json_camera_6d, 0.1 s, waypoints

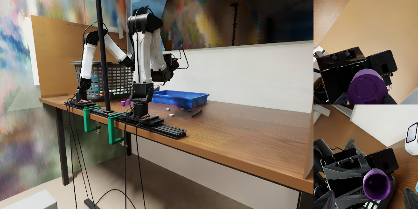R 20 -208 1097, -19 -30 94, 53 77 35, 54. L -11 -214 1149, 77 25 -58, 46 -86 24, 25. Camera 242, 0 -98 -20
{"right": {"position": [0.020, -0.208, 1.097], "rotation": [0.826, -0.564, -0.012, 0.531, 0.771, 0.351], "gripper": 0.054}, "left": {"position": [-0.011, -0.214, 1.149], "rotation": [0.437, 0.455, 0.776, 0.457, -0.855, 0.244], "gripper": 0.025}}

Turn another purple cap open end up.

{"right": {"position": [0.019, -0.207, 1.097], "rotation": [0.824, -0.566, -0.006, 0.533, 0.773, 0.344], "gripper": 0.054}, "left": {"position": [-0.012, -0.213, 1.149], "rotation": [0.435, 0.459, 0.775, 0.459, -0.853, 0.248], "gripper": 0.019}}
